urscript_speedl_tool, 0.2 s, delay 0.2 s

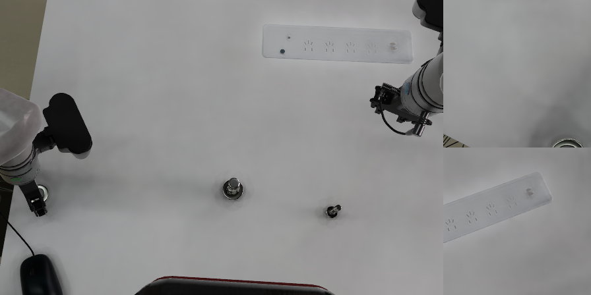R 262 649 249, 10 97 22, 91 0 -41, 28. L -330 786 145, -22 97 -11, 46 0 -89, 49. Camera 801, 0 96 28, 100 0 0

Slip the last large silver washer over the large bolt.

speedl(in_tool([0.000, 0.000, 0.000, 0.00, 0.00, 0.00]), a=5) # right
rq_move(136) # right
speedl(in_tool([-0.002, -0.001, 0.001, 0.01, -0.01, -0.03]), a=5) # left
rq_move(94) # left
